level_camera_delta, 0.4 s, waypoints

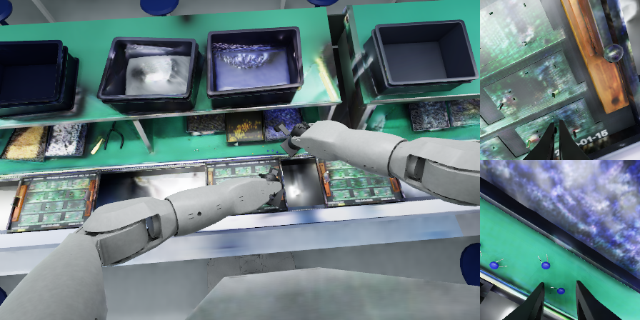R 213 927 440, -1 98 21, 75 -13 64, 28. L 106 926 218, 11 99 4, 94 -8 -34, 5. Base. Head -6 68. Camera 944, 0 92 38, 100 0 0

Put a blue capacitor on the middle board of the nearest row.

R500501500500500500472 L501500500500500499513 B500500500
